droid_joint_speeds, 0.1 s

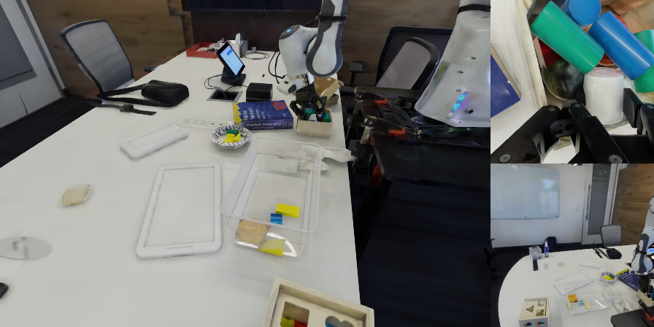R joints 6 41 -17 -138 -9 159 -82, 346 -138 58, -35 -19 -92, -93 21 31, 41. Camera 415 783 510, 17 -78 -60, -98 -21 0

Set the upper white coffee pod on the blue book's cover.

[0.03, -0.07, -0.03, -0.04, 0.00, -0.05, 0.01, 0.99]
